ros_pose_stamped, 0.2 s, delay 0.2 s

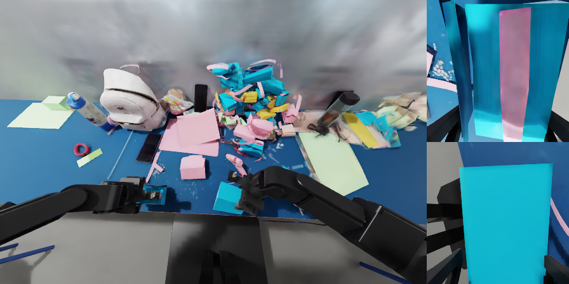R 285 -71 80, -16 45 -88, 91 -29 -31, 69. L 302 297 64, 20 -1 -98, -98 3 -20, 68. Base. Camera 218 26 602, 50 0 -87, 1 -100 0
right_pose: {position: {x: 0.2850, y: -0.0713, z: 0.0798}, orientation: {x: -0.800, y: -0.549, z: -0.064, w: 0.235}}
right_gripper: {position: 0.0693}
left_pose: {position: {x: 0.3021, y: 0.2968, z: 0.0643}, orientation: {x: -0.692, y: 0.715, z: -0.076, w: 0.069}}
left_gripper: {position: 0.0682}
base: {forward: 0.0000, left: 0.0000, turn_left: 0.000}

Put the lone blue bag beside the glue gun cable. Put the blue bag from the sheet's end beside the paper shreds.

right_pose: {position: {x: 0.2859, y: -0.0706, z: 0.0637}, orientation: {x: -0.800, y: -0.551, z: -0.061, w: 0.229}}
right_gripper: {position: 0.0672}
left_pose: {position: {x: 0.3006, y: 0.2960, z: 0.0533}, orientation: {x: -0.693, y: 0.713, z: -0.078, w: 0.069}}
left_gripper: {position: 0.0659}
